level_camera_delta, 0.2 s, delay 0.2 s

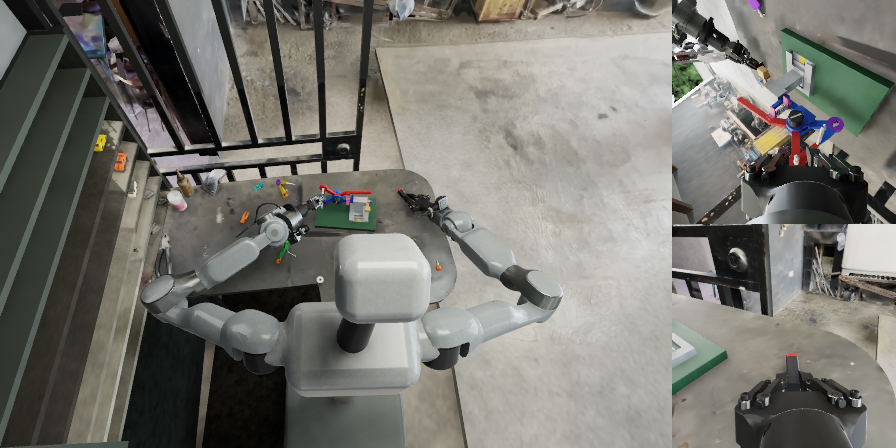R 285 1265 845, -47 50 72, 84 0 55, 18. L -50 1115 739, 54 44 72, -68 73 6, 26. Camera 1283, 0 87 49, 100 0 0

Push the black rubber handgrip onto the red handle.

R500472501501500500482 L500500500500500500501
